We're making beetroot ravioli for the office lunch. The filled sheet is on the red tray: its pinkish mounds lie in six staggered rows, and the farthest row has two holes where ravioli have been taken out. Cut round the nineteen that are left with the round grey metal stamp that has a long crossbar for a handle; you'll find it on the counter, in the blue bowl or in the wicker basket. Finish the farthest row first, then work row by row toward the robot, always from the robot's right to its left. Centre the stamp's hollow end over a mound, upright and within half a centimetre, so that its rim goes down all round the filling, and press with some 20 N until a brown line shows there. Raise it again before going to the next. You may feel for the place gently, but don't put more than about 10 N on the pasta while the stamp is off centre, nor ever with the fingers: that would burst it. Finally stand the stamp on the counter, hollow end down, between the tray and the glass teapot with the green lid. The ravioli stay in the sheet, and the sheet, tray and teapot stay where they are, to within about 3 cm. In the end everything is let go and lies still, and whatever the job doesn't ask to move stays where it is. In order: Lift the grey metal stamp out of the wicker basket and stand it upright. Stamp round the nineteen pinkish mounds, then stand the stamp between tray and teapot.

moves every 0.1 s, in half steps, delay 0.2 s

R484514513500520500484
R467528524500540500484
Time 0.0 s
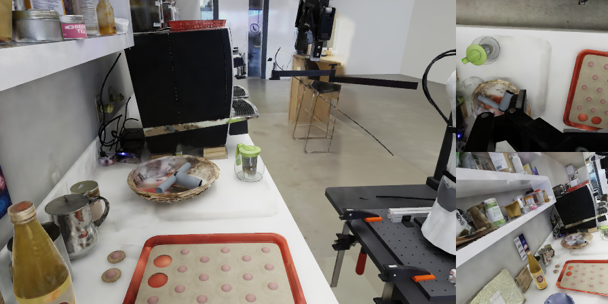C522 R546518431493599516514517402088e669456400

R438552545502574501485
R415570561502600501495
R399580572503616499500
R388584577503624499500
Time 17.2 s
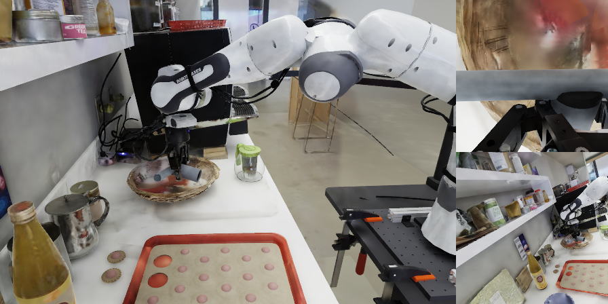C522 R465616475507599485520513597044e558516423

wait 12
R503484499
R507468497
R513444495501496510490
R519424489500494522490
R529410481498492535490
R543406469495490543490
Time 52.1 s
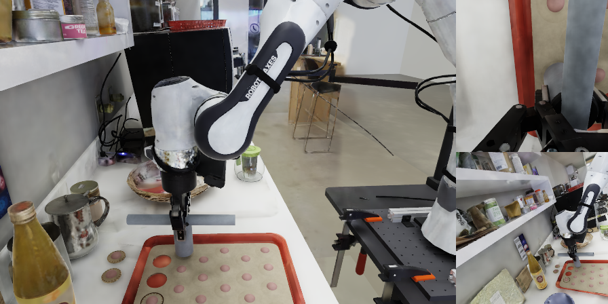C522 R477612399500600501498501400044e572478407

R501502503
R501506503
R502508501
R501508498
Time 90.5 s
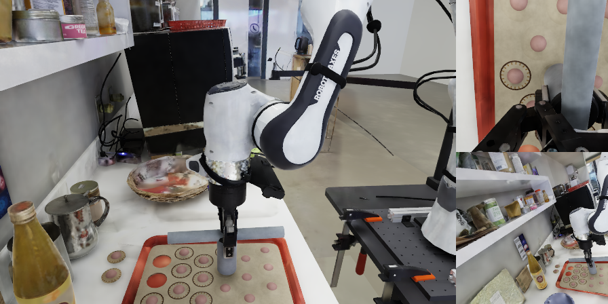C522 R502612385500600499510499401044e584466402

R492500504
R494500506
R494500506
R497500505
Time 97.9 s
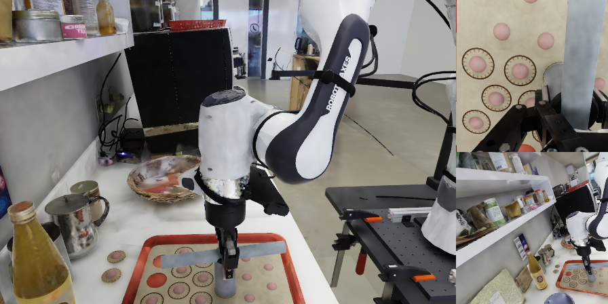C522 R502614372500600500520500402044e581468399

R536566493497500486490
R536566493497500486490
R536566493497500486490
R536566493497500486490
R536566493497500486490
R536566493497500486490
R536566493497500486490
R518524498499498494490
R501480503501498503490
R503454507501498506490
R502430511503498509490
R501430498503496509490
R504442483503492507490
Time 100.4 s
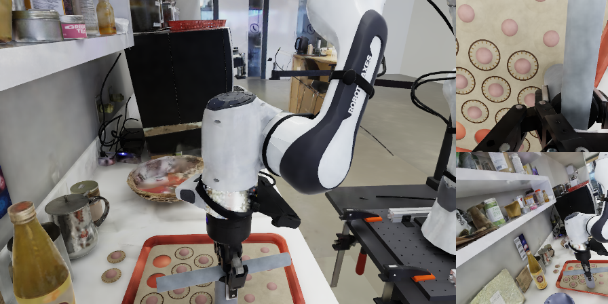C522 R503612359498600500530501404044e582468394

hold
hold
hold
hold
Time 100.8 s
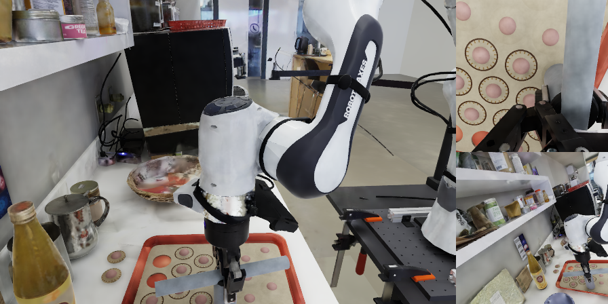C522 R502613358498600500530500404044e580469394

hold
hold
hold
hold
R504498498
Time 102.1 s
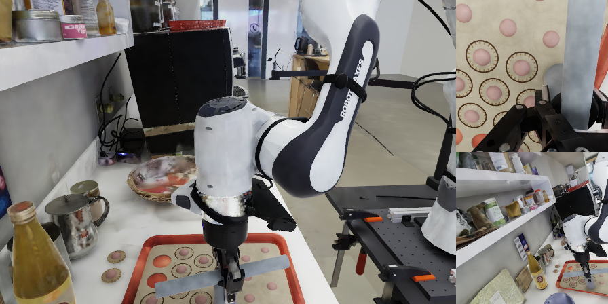C522 R502614359501600500529500404044e579469394

R538568497499500487490
R538566497498500489490
R536566497498500489490
R536566497498500489490
R536566497498500489490
R536566497498500489490
R536566497498500489490
R536566497498500489490
R519524501499500497490
R502480504499498504490
R502456508502498508490
R503430514501498513490
R523426537503502514490
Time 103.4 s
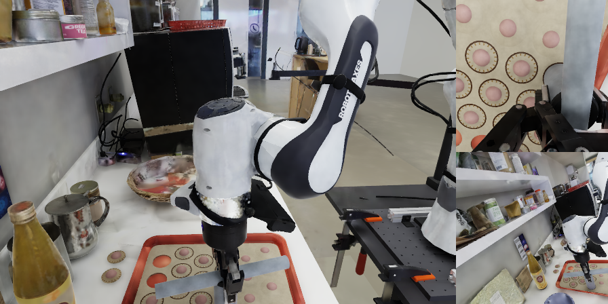C522 R502613359501600501529500404044e580469395

R551432561502504511490
R573454595502512508490
R579470618501518506490
R578482627498522506490
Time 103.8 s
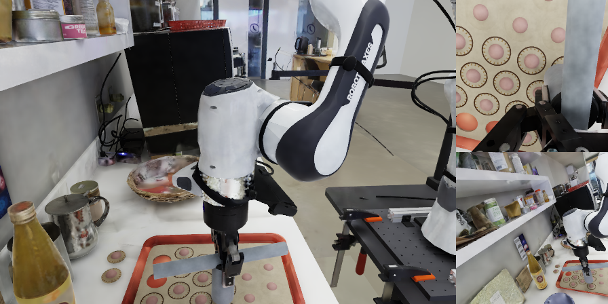C522 R502606363497600502528503404044e585465396

R574486627498524506490
R553486618497524508490
R534484610497524508490
R518482587497520508490
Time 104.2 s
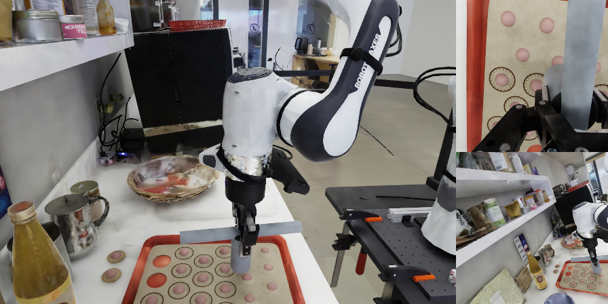C522 R511605381498600504517504402044e593460400

R510482567497516508490
R507490536497510505490
R507496514497504505490
R507504500495502504490
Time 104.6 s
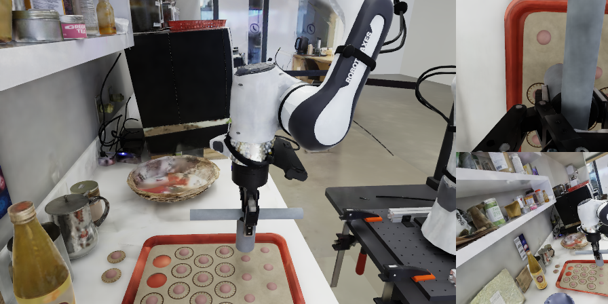C522 R513605396498600505506505400044e596458403

R508512496495500504490
R504522493494500501490
R504532491493500500490
R499536490493500500490
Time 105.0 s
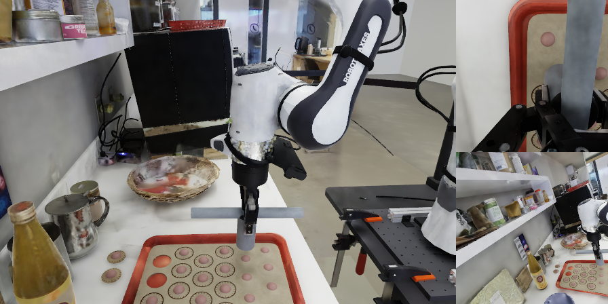C522 R514605396498600504505504400044e595458404

R495538489493502500490
R490528493493500503490
R487516494495500504490
R487506498495500504490
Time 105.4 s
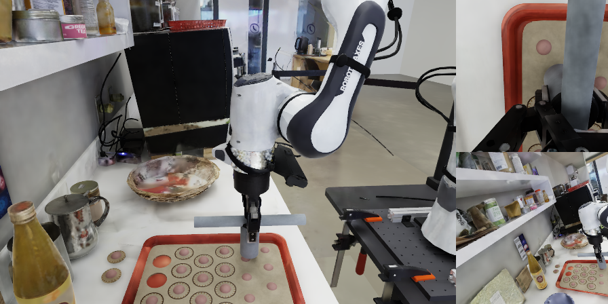C522 R515611395501600502505502400044e592460404

R488500499497500505490
R490500501
R493504500
R496506499
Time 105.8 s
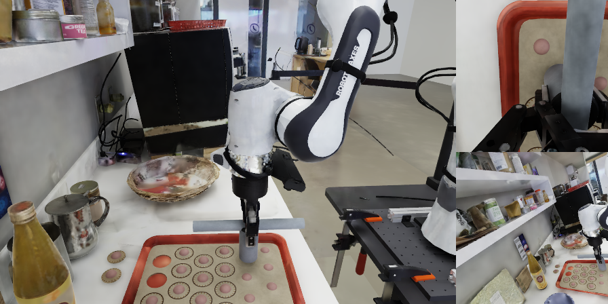C522 R515612394501600502505502400044e590461405

R498508499497500501490
R499508497
R498504496
R498502496
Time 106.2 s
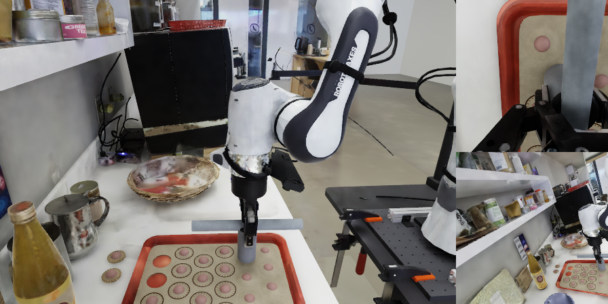C522 R514613395500600501504500400044e590462405

hold
hold
hold
hold
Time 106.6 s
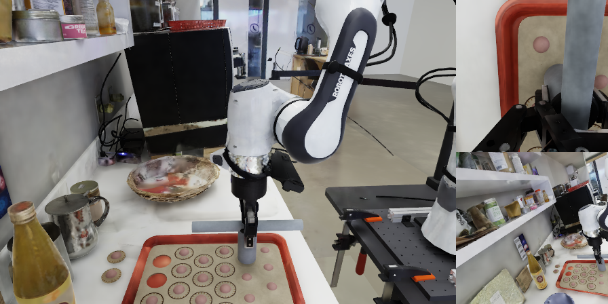C522 R514613394501600500504500400044e590462405

hold
hold
hold
R500508500
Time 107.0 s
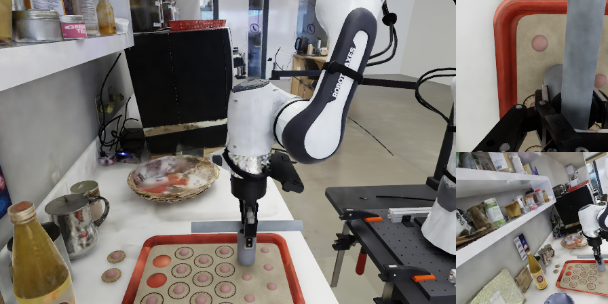C522 R514613394500600500505500400044e589462405

R498514499498500499490
R499520497
R501522496498500496490
R506532494497500493490
R513542492498500492490
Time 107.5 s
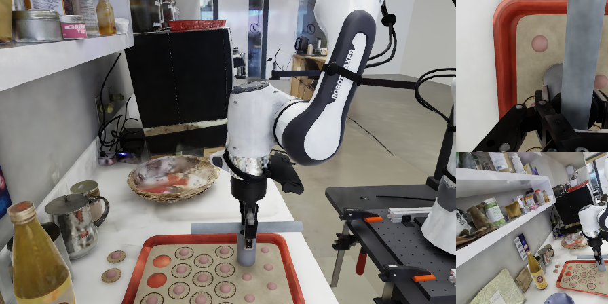C522 R514614394500600500505500400044e589462405

R523552491498500489490
R534562489497500486490
R534560489497500486490
R534560489497500486490
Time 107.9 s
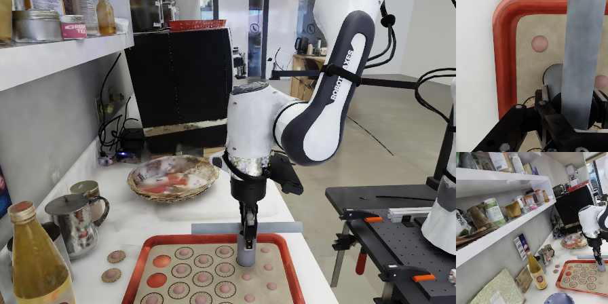C522 R514614394500600500504500400044e589462405

R534560489497500486490
R534560489497500486490
R534560489497500486490
R534560489497500486490
R534560489497500486490
R534560489497500486490
R517520497499500494490
R498480503502500504490
R500454507503500507490
R501428513505500511490
R503430499505496511490
R510442482504492508490
R518464452503486502490
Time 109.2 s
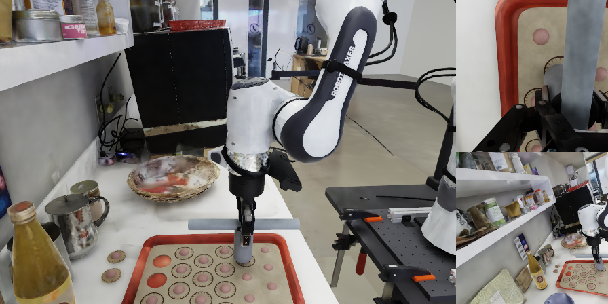C522 R511609395496600500505501400044e591461404

R523482426503482499490
R527496424502482497490
R526504436503484495490
R521516461502492494490
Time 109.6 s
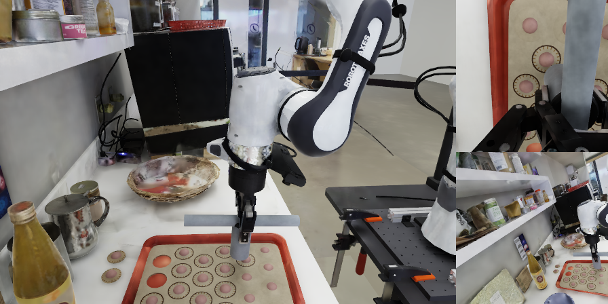C522 R511606386494600500512501401044e594459401

R517528482503496492490
R512534496501500491490
R507536497501502491490
R501528498502502494490
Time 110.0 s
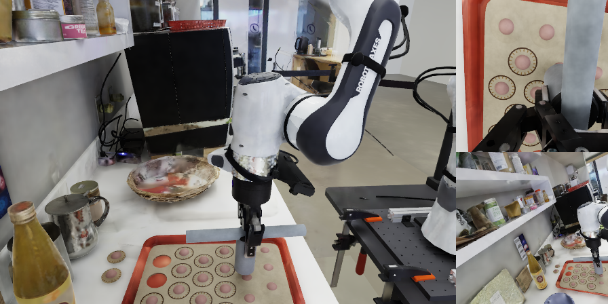C522 R513609380497600499517500401044e592460400

R496520499
R494512501
R496508502
R498504503
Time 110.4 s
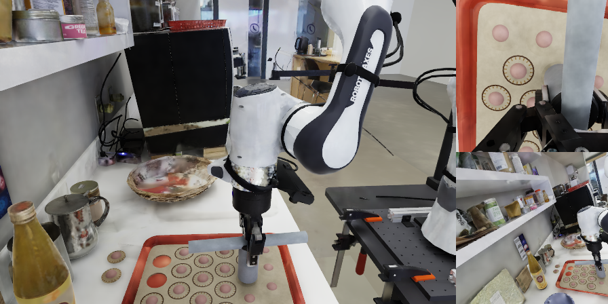C522 R514613380499600499517499401044e589462400

R498502503
R497500505
R497498505
R497498505
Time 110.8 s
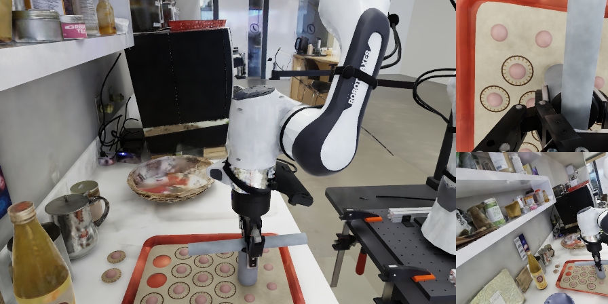C522 R514613379499600499517499401044e588462400

R499500504
R499500504
hold
hold
hold
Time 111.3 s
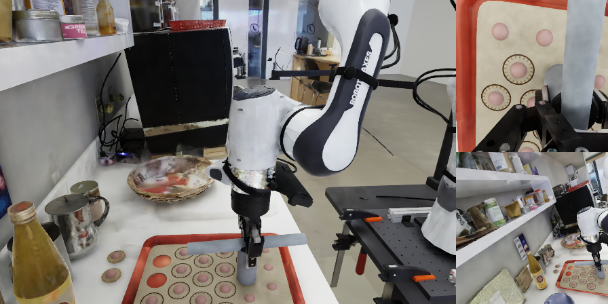C522 R513613380499600500516500401044e588462400

hold
hold
hold
R502506497499500497490
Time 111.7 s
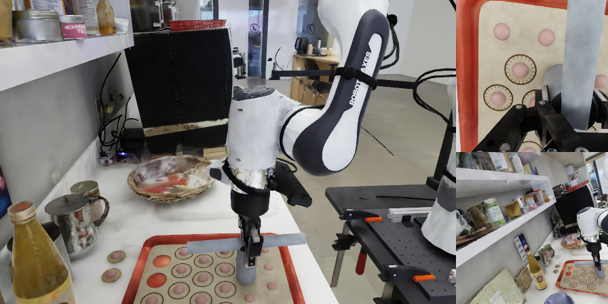C522 R513613380499600500516500401044e588463400

R502512494499500494490
R503518492499500494490
R506524492497500493490
R513536492497500493490
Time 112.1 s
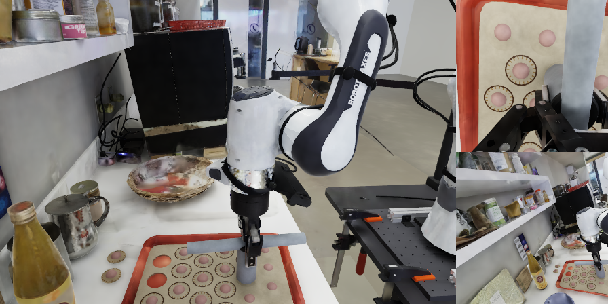C522 R513613380500600501516501401044e588463400

R518546491497500491490
R529556488496500488490
R539566488496500485490
R541564489496500488490
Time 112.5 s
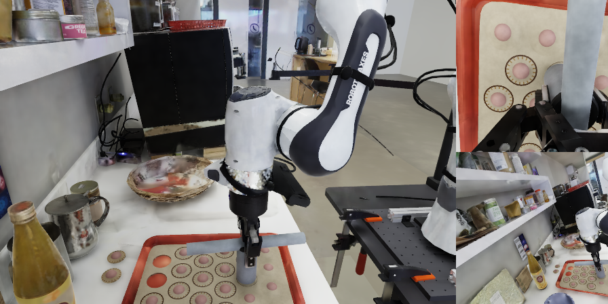C522 R513614380501600501516501401044e587463401

R541562489496500488490
R541562489496500488490
R541562489496500488490
R541562489496500488490
R541562489496500488490
R541562489496500488490
R541562489496500488490
R523522494498500496490
R506480499499498504490
R505454503501498510490
R506430509503498514490
R505430496503494514490
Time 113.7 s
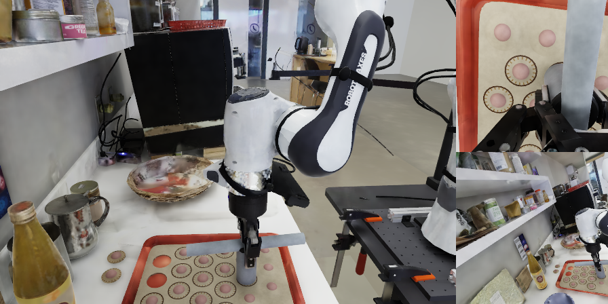C522 R513614380501600501516501401044e588463400

R508442481503492509490
R518464452501486506490
R524484429501482503490
R529500425500482500490
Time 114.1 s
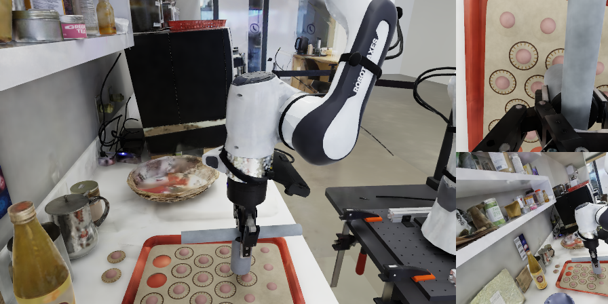C522 R510606378495600502518502402044e592460399

R529508432499486497490
R523520455499490494490
R515530474499496494490
R509536487499498494490
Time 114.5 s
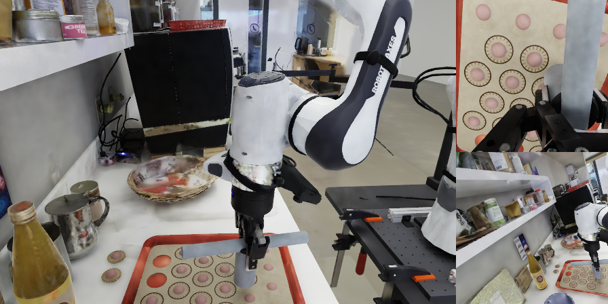C522 R513606368496600501526502404044e592460397

R503538488499500494490
R498530489
R495522489
R494514491
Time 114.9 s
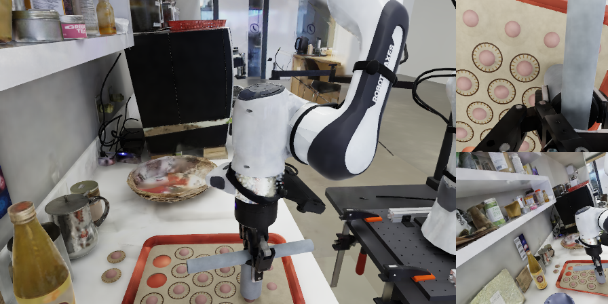C522 R515611367499600500527501404044e589462397

R494510494
R494506494
R496502495
R496502495
